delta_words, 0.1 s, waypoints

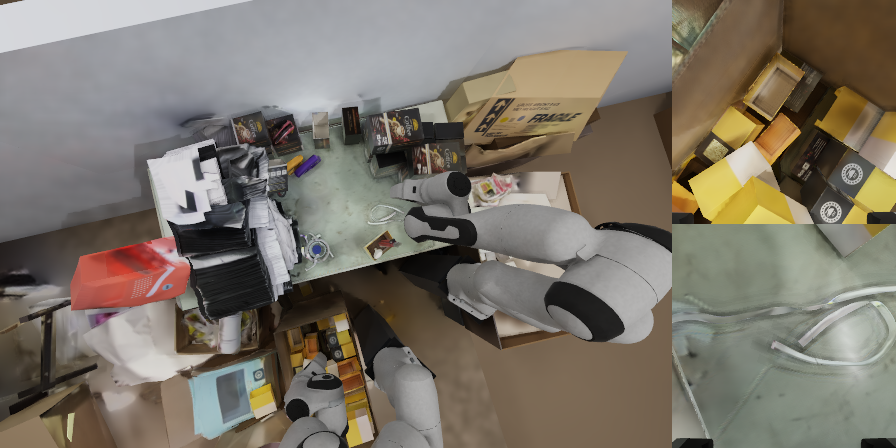R 277 1019 186, -17 98 5, -98 -17 10, 64. L -104 1159 -460, 0 100 -1, 64 0 77, 74. Camera 1137, 1 100 9, 100 -1 0

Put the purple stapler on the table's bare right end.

R left 41 down 1 away 8 cw 2 tipleft 1 open 1 L tipaway 0 close 1
